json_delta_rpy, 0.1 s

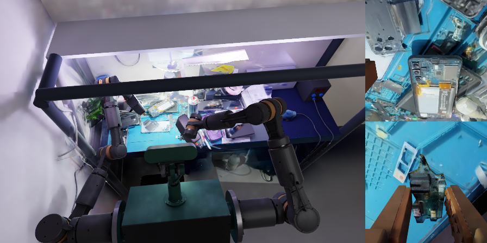R 443 -57 63, 22 19 -96, -84 -46 -28, 18. L 615 164 106, 12 -23 -96, 87 49 -1, 72. Camera -122 -24 1111, 53 -3 -85, -9 -100 -2

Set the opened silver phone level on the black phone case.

{"right": {"grip": 0.19}, "left": {"position": {"x": -0.6, "y": 0.6, "z": 0.5}, "rotation": {"roll": 0.0, "pitch": 0.1, "yaw": 0.0}}}
